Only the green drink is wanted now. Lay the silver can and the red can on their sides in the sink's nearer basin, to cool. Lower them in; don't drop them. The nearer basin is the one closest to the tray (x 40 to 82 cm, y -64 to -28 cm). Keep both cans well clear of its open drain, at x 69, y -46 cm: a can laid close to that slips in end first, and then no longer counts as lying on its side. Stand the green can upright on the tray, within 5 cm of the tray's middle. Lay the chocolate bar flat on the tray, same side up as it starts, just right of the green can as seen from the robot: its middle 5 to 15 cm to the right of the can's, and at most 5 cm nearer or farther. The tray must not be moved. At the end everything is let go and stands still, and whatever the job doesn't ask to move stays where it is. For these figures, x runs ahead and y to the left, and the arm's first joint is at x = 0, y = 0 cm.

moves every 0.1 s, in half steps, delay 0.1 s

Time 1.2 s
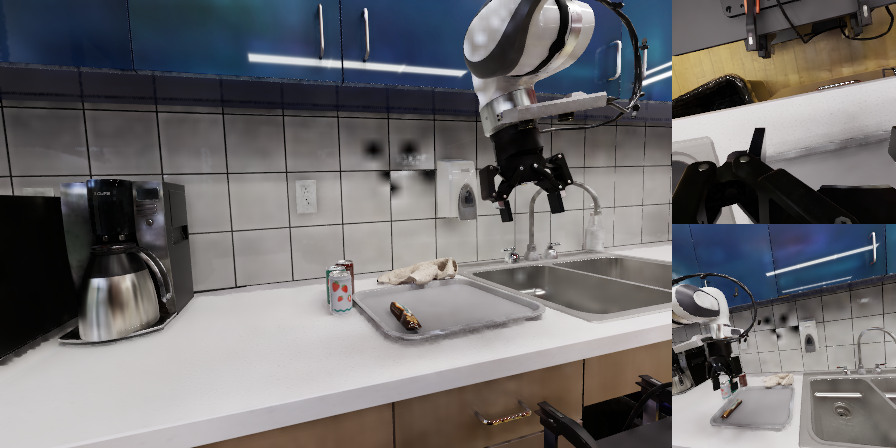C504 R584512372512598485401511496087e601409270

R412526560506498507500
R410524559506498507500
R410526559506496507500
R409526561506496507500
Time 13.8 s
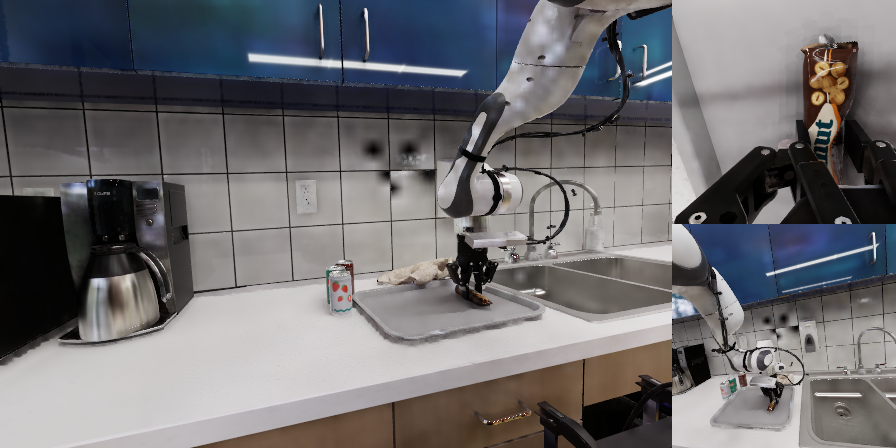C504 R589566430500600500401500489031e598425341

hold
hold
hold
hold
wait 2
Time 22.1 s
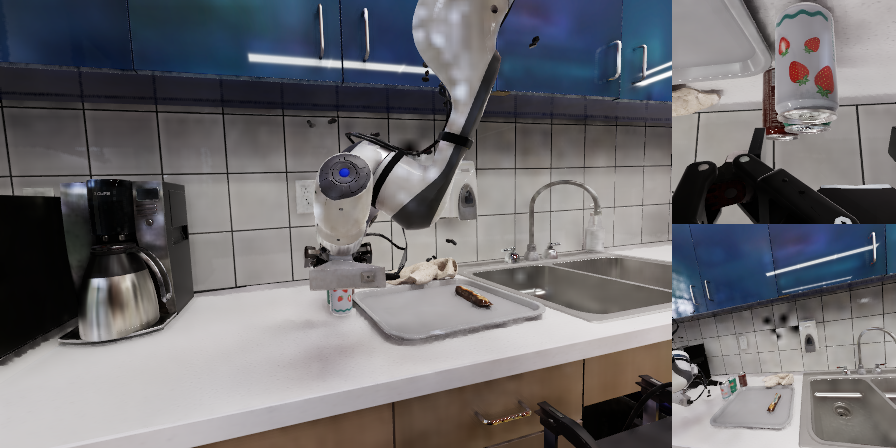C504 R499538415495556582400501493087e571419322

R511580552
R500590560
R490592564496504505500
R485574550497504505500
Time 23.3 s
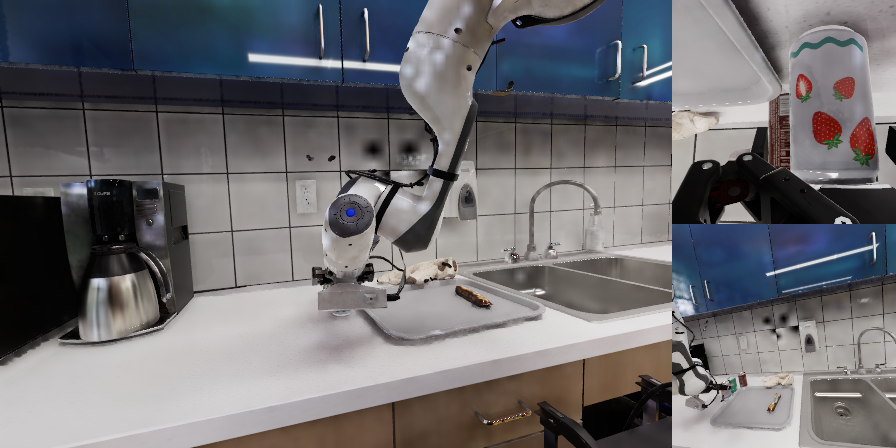C504 R501552425495557582400500494080e567427332

R495504497500500500460
R495500496500500500460
R498498495500500500460
R500498496500500500460
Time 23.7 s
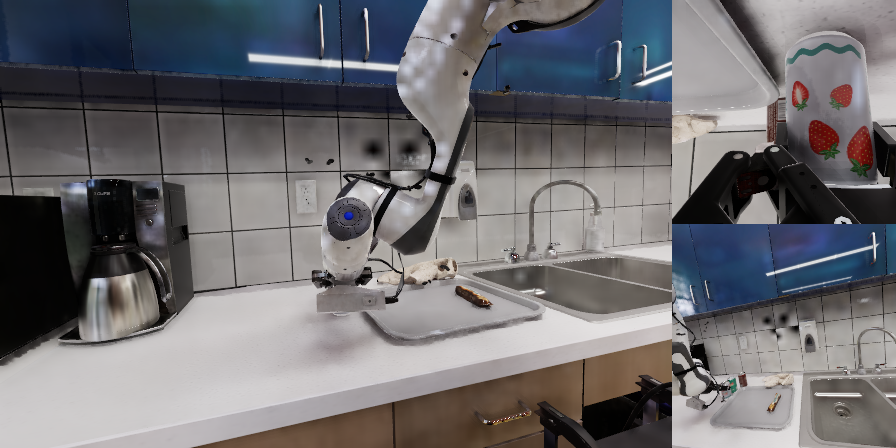C504 R500553425495557582400500494058e566428333

R502498496500500500460
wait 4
R502476496
R502452496
R504410497
R504370500
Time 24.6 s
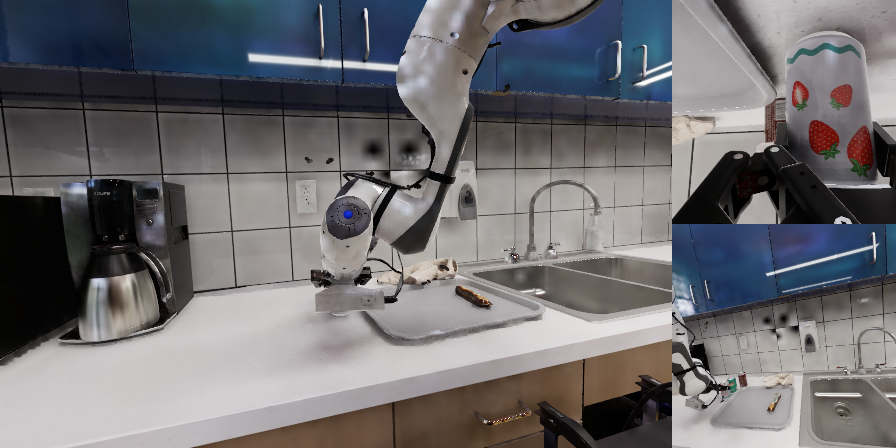C504 R499552425495558582400499494058e566427332

R509384500
R515414496
R521454492501498494490
R523480493499500493490
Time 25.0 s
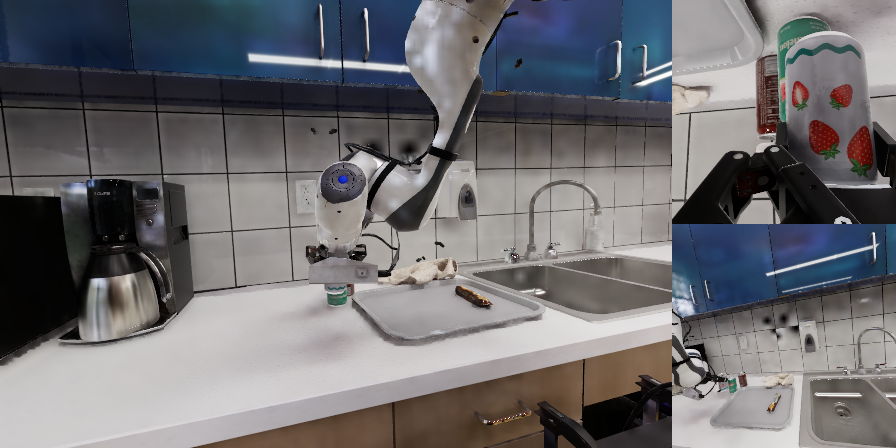C504 R497539426494557582400497494058e570422327

R521490497497500492490
R518488500
R511486501
R504486500
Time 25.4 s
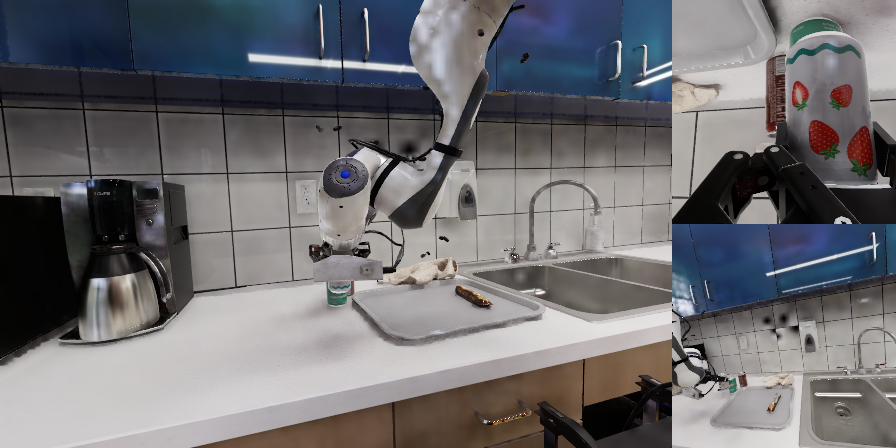C504 R500538425496558581400500495058e571421326

R498492499
R495498497
R495502497
R496504500
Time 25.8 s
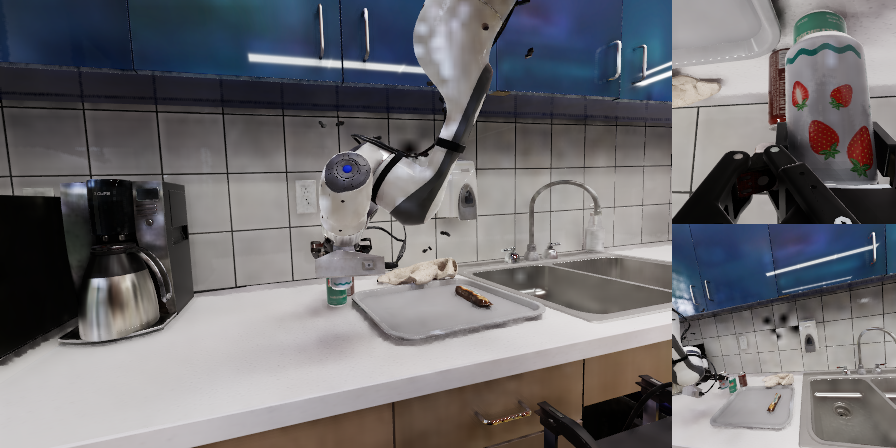C504 R500536425495558582400501494058e572420325

R499504502
R500502504
R500502504
R498502504
R497502501
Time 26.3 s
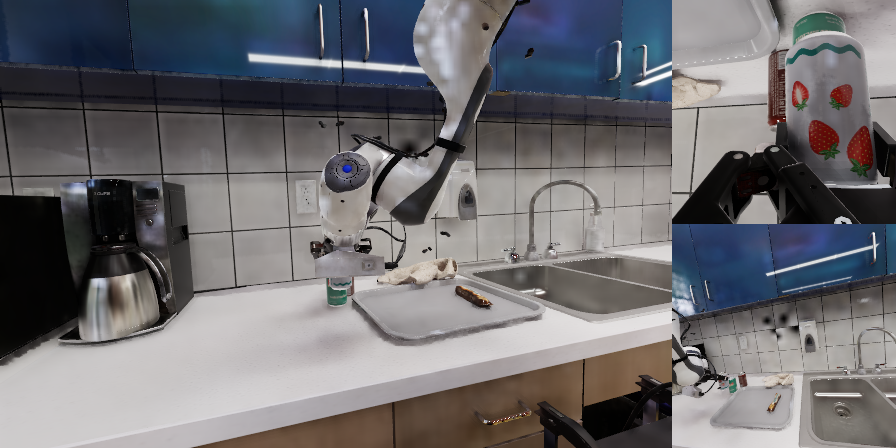C504 R500536425495558581400500494058e572420325

R497502501
R497502501
R497502501
R499502502
R499502502
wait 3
R520496505496498498490
R540488508493496497490
R568480510488492492490
R591472510485490490490
R605464508485490490490
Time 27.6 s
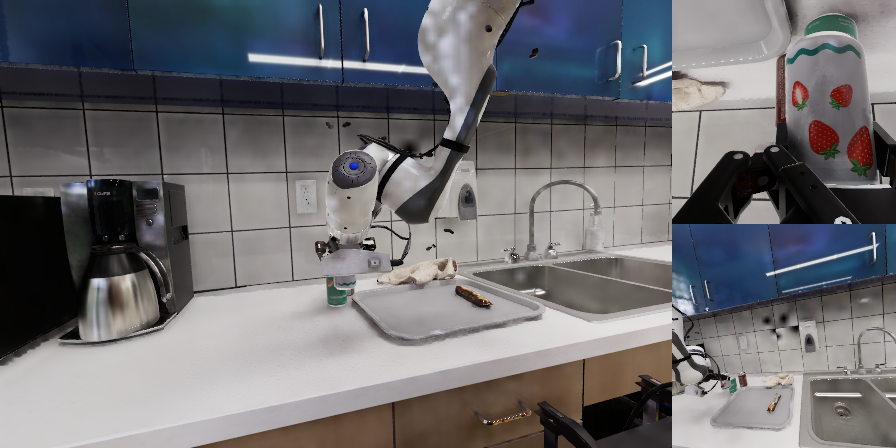C504 R504537427495561579400502492058e574419325

R610460501483488490490
R606460495483488490490
R605464492483488490490
R604468490483488490490
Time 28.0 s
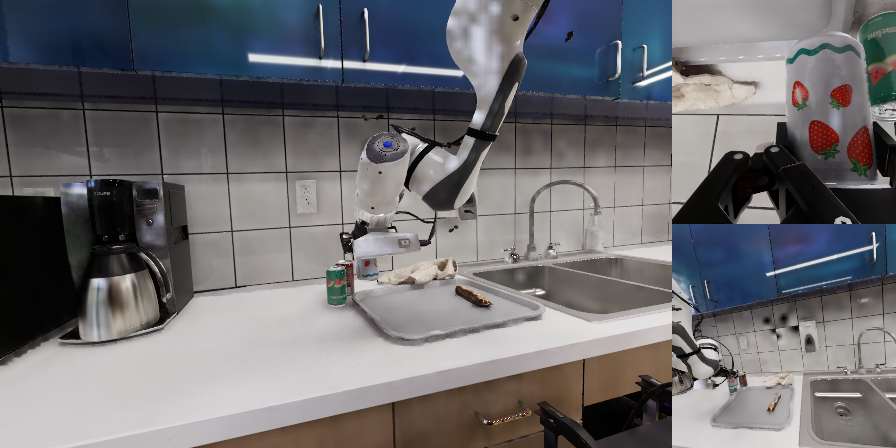C504 R519534430495568573401507487058e581416323

R604470492483488490490
R604474492483488490490
R605476492483488490490
R603478493483488490490
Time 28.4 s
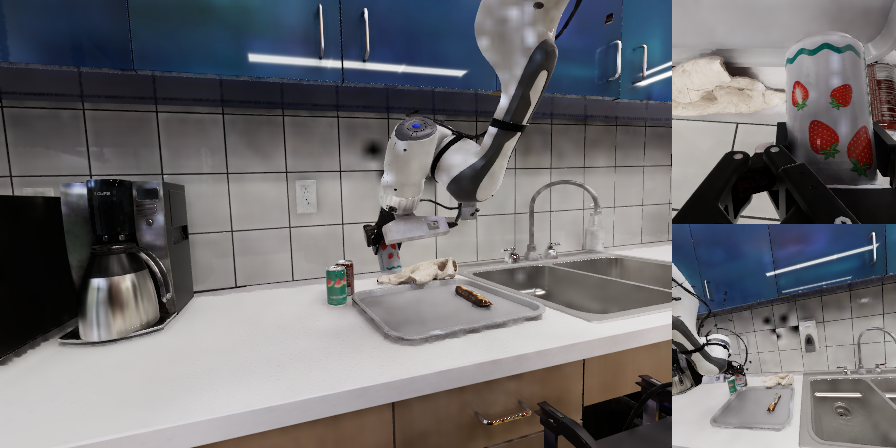C504 R534531432496574567402511482058e587414320

R603480493483488490490
R601482493485486490490
R600482490485486490490
R600486490485486490490
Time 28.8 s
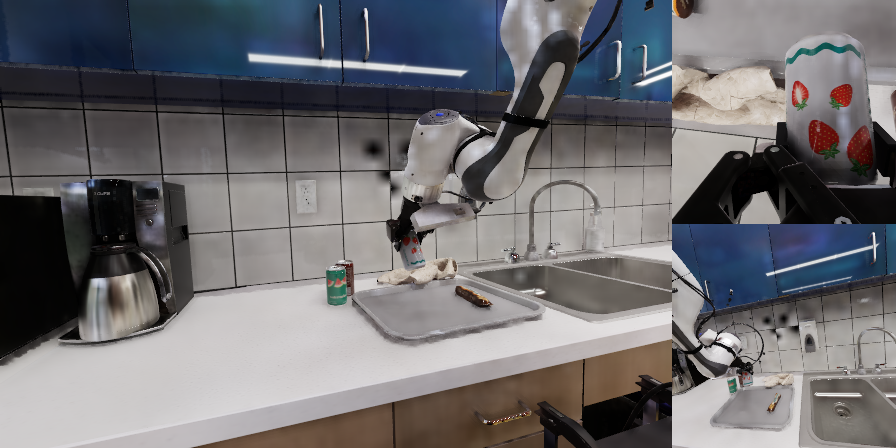C504 R549530434497581559404514476058e592412318

R602488491485486490490
R597488491485486490490
R597492491485486490490
R595494492485486490490
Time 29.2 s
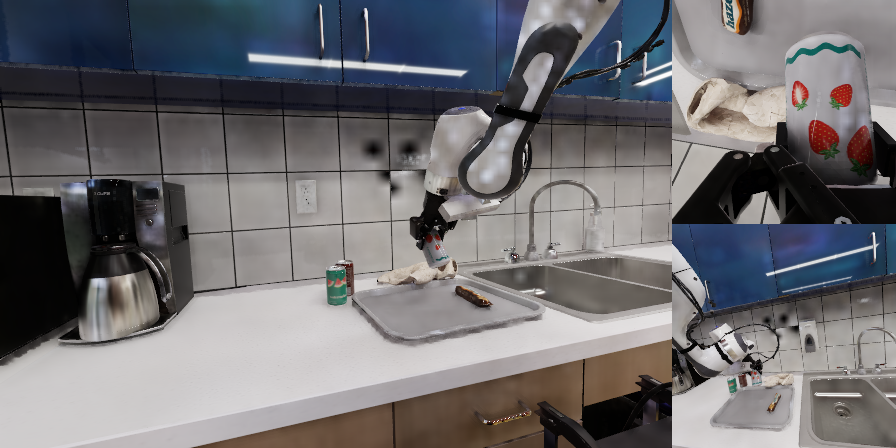C504 R564530435498586551406516470058e595411316

R595496492485486489490
R595498492484486488490
R596500494484488488490
R594500498484488488490
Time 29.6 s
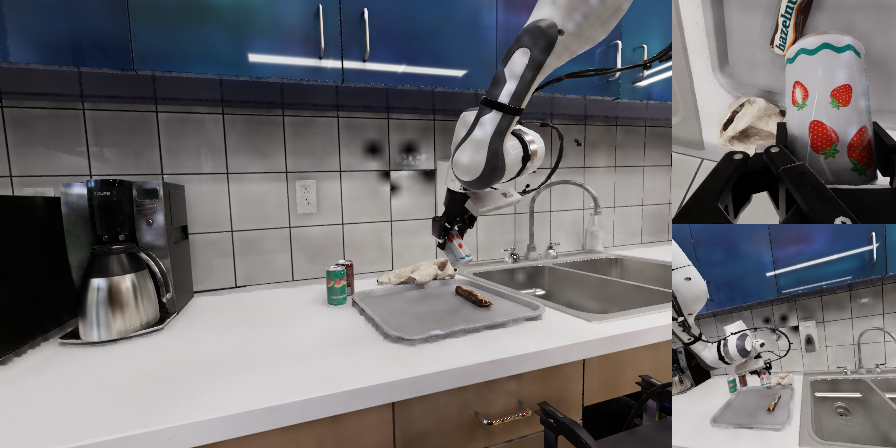C504 R580532436500590543409518462058e597411315

R593502504484488488490
R592504511484488488490
R591506514483488490490
R591514519483488490490
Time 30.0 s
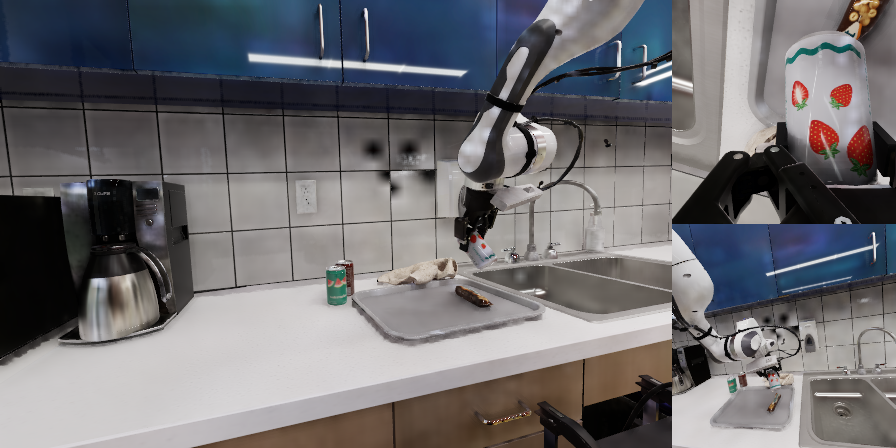C504 R594533435503594535413519455058e599411316

R593520522483490490490
R594524525483490490490
R594528525481490489490
R596530526481490489490
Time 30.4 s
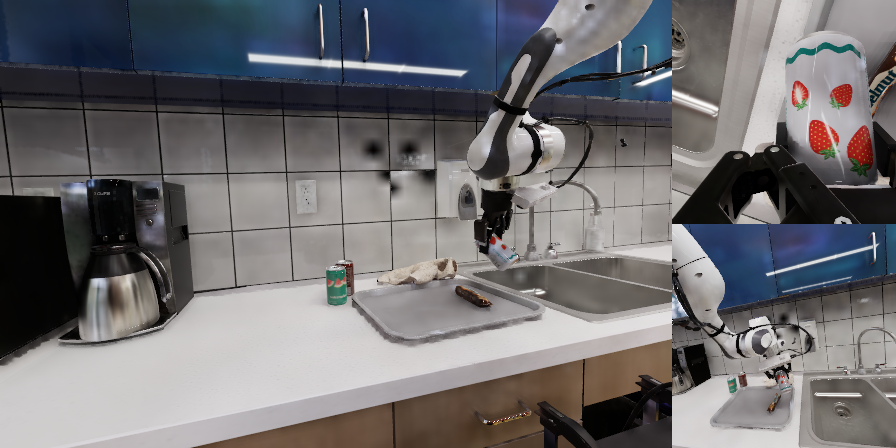C504 R606536436506596528416520450058e601412319

R594530525483490490490
R596532526483490490490
R598532527482488487490
R598532527482488487490
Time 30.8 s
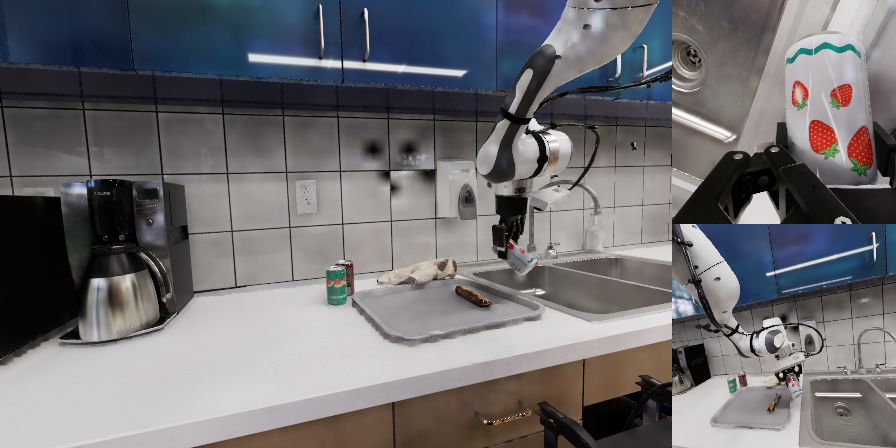C504 R620540437509598520419518444058e604415326

R600534527483488485490
R603534527483490485490
R603534525483490485490
R605534526484490488490
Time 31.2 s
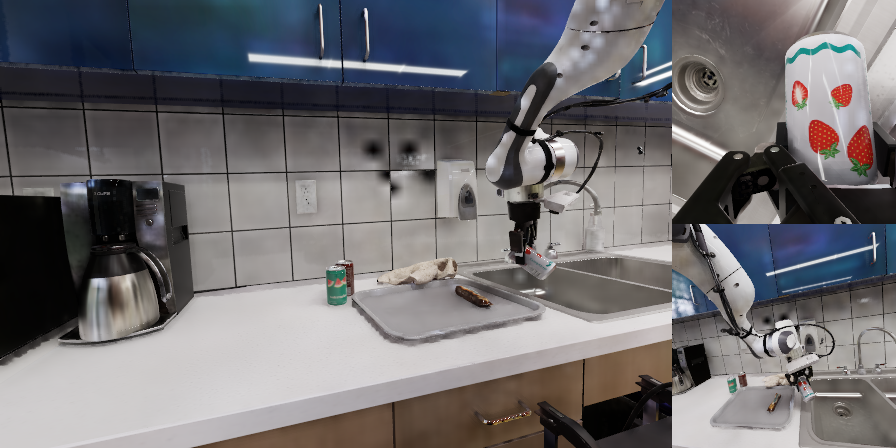C504 R634546439513599511424517438058e608420333

R605534526484490488490
R605534526485492489490
R605536526486492487490
R605538526486492487490
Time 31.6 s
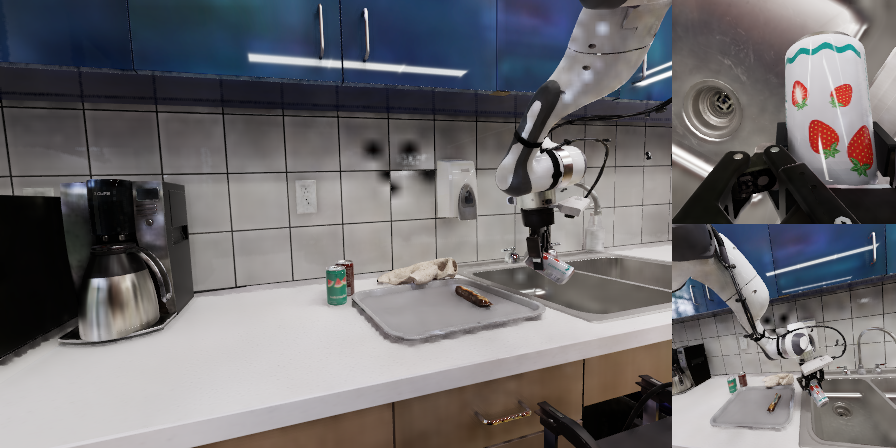C504 R648551441516599505427515434058e612425340

R603538525486492487490
R603538525486492487490
R604538523485490486490
R604538523485490486490
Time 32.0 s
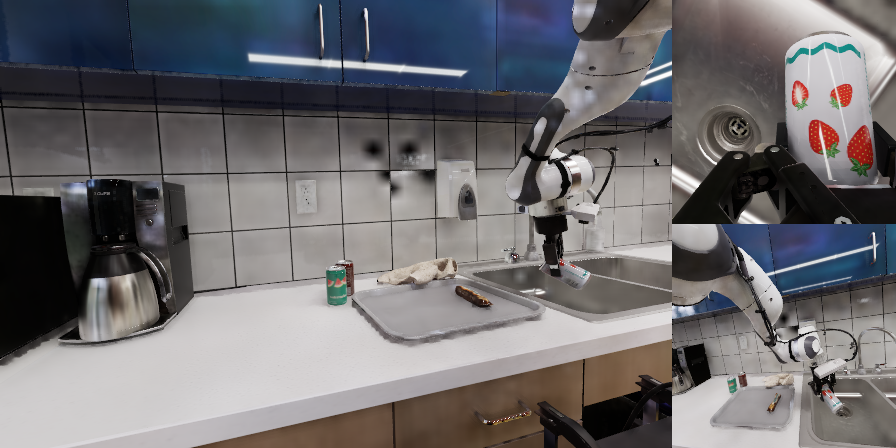C504 R660556443519598501429514431058e616431345

R604542523485490486490
R604544523483490485490
R604544523483490485490
R603546525481490484490
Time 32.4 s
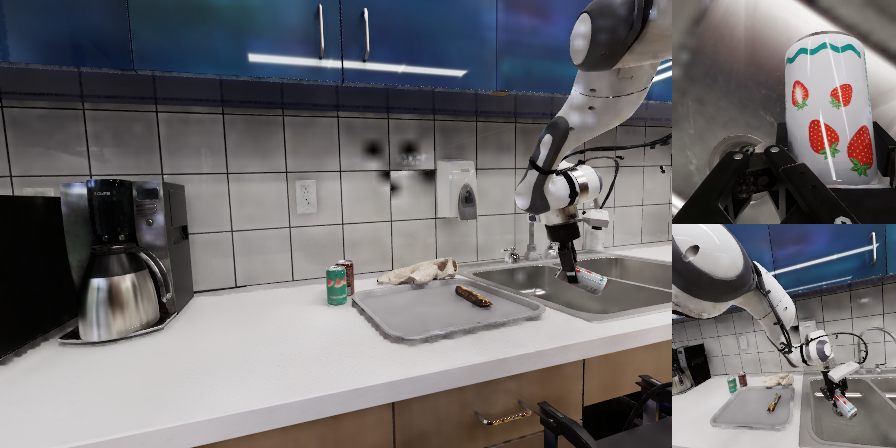C504 R673563444523597495433512427058e620439351

R603550525480488482490
R601550526480488482490
R599556525478486481490
R596558526475484479490
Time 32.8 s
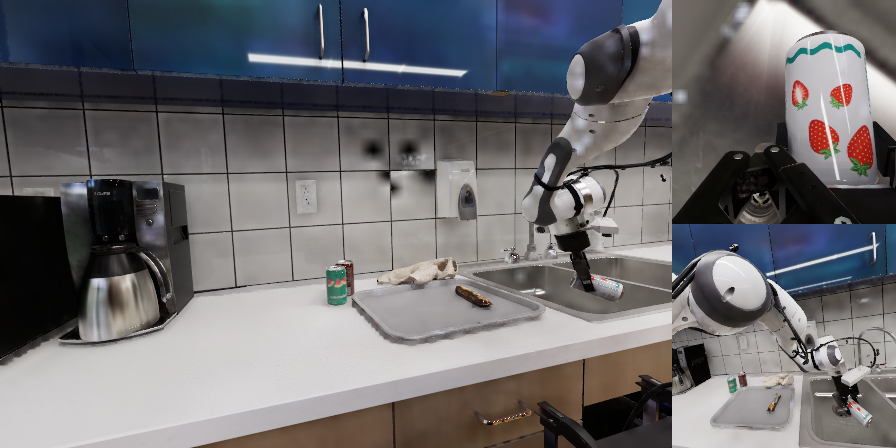C504 R685570445528595488437509422058e624450357

R590566525471482477490
R581570525468482474490
R561554525475484477490
R541554522481488480490
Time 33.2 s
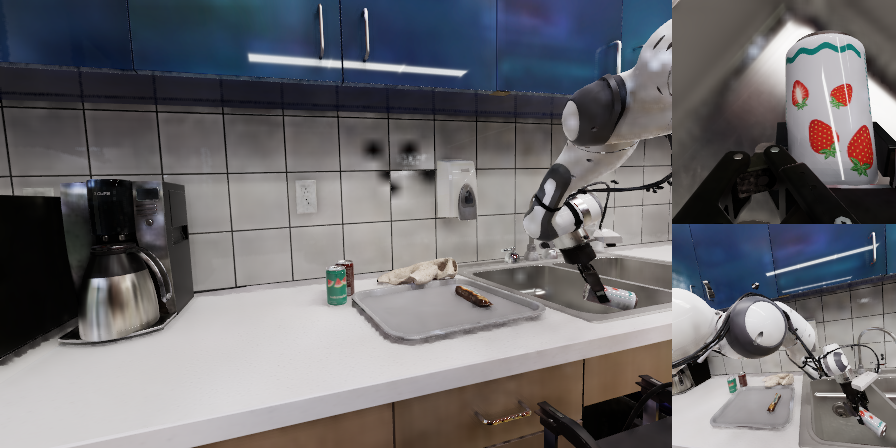C504 R695580446536591478444502417058e627465363

R525546521486490482490
R516538517488492483490
R515528514490492484490
R512522512492494485490
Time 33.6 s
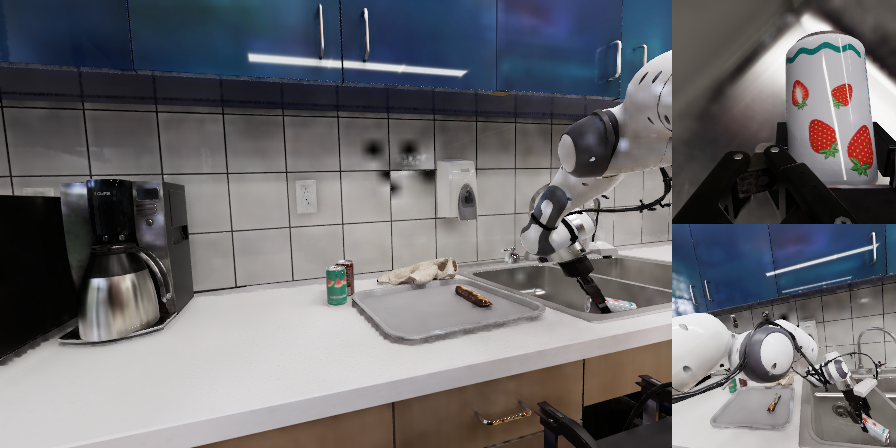C504 R697589447540588474447499415058e628478365

R513516510493494486490
R512512508495496487490
R511510505497496488490
R511508505497498488490
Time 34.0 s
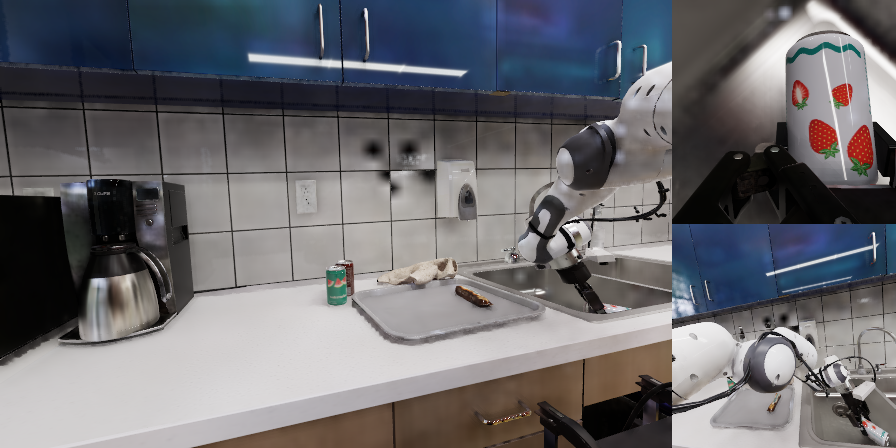C504 R697593448541587474448498415058e627482366

R510508507497498488490
R509508509497498488490
R510504507497498488490
R510498507497498488490
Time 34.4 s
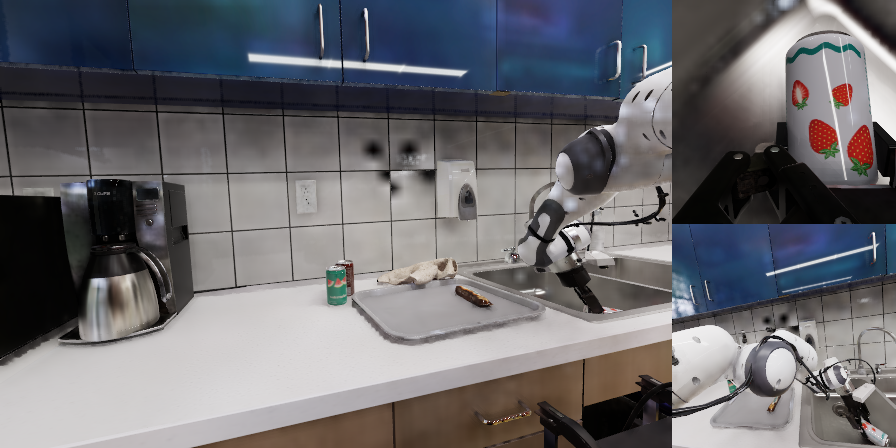C504 R697595447541587473448498414058e627484366

R511496505499498488490
R511496505498498490490
R511496505498498490490
R509496504498500490490
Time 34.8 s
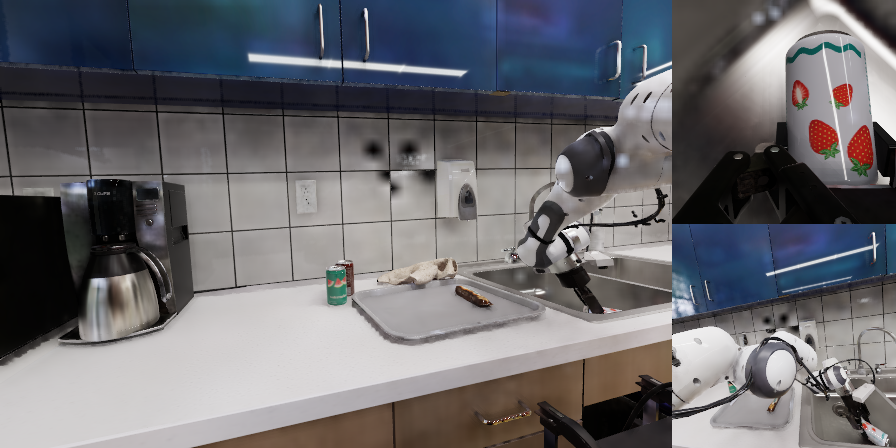C504 R697596448542587473449498414058e627485366

R505494503499500493521
R504496502501502494521
R502496501499502497521
R499498497500502500514
